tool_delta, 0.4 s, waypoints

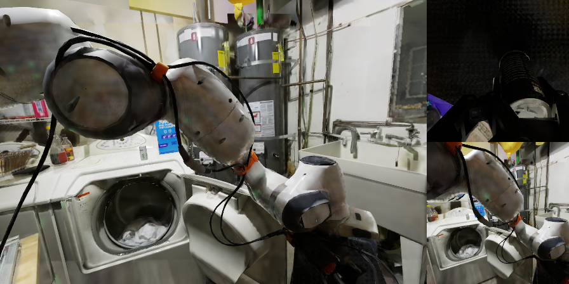R 300 449 394, 23 97 6, -23 -1 97, 42. Camera 256, -1 16 99, 100 7 0

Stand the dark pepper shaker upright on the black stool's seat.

R501497508501501498460
